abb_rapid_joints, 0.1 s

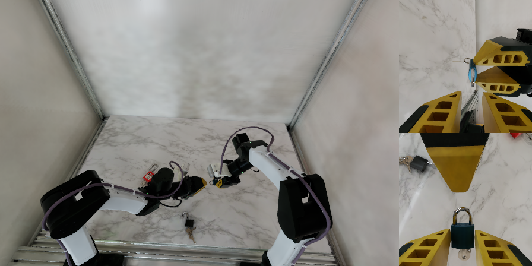R joints 17 101 74 -58 -37 -96, 294 -118 120, -9 59 -80, 93 33 14, 24. L joints -45 102 37 48 21 -74, 273 -67 123, 36 -89 -28, -5 -32 95, 19. Camera -86 -49 825, 67 2 -74, 5 -100 2
T_ROB_R: MoveAbsJ [16.7,100.9,73.7,-57.8,-36.7,-95.8], vmax, fine, tool0;
T_ROB_R: g_MoveTo 24.1;
T_ROB_L: MoveAbsJ [-44.9,102.4,37.4,47.6,20.6,-73.5], vmax, fine, tool0;
T_ROB_L: g_MoveTo 19.0;

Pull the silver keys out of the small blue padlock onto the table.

T_ROB_R: MoveAbsJ [18.7,99.5,73.6,-56.9,-32.1,-61.8], vmax, fine, tool0;
T_ROB_R: g_MoveTo 0.0;
T_ROB_L: MoveAbsJ [-44.4,102.3,37.4,47.7,22.2,-72.9], vmax, fine, tool0;
T_ROB_L: g_MoveTo 20.0;
